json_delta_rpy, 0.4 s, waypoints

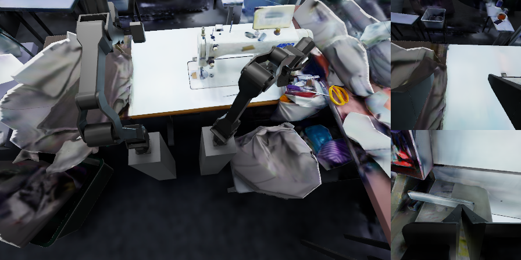R 299 -470 82, 55 -15 -82, 0 98 -18, 0. L 355 171 285, 76 0 -65, 0 -100 0, 85. Camera -237 -32 774, 36 -4 -93, -11 -99 0

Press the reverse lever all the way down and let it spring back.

{"right": {"position": {"x": 2.3, "y": 0.2, "z": -12.8}, "rotation": {"roll": 0.3, "pitch": 0.6, "yaw": -0.2}}, "left": {"position": {"x": 0.0, "y": 0.2, "z": -0.1}, "rotation": {"roll": 0.0, "pitch": 0.0, "yaw": 0.1}}}
